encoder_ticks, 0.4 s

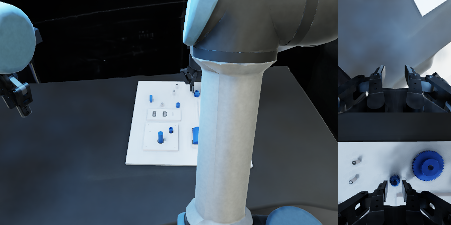R joints -191 -63 105 -133 -90 1, 601 -226 49, 1 0 -100, -20 -98 0, 27. L joints -205 -117 117 -90 -89 18, 328 247 311, 0 2 -100, -69 -72 -2, 36. Camera -124 0 723, 67 -11 -73, -16 -99 0
-121,1332,3244,539,1023,2055,27,-285,717,3379,1027,1036,2257,36

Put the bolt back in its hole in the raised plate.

-121,1328,3242,541,1023,2055,27,-285,717,3379,1027,1036,2257,36
